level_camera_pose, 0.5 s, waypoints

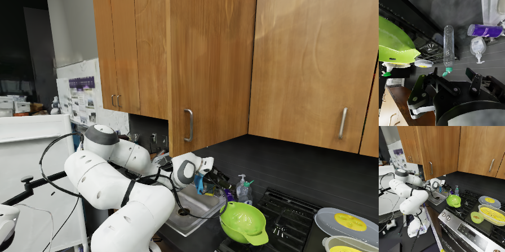R 223 497 885, 84 53 8, -10 1 100, 88. Camera 722, 0 20 98, 100 0 0
R556624471584553508490501600088

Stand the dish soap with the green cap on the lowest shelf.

R579643475583555508490500600088
